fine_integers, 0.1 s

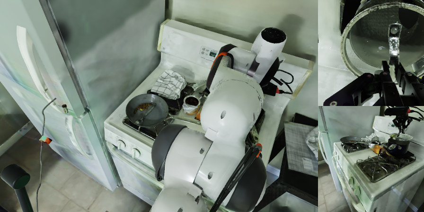R 771 -43 214, 37 -1 -93, -11 99 -6, 16. Camera 6 -5 853, 57 30 -76, 47 -88 0
77119,-4318,21424,-1692,27589,-478,1626

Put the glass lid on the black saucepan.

77010,-4181,21299,-1769,27623,-462,0
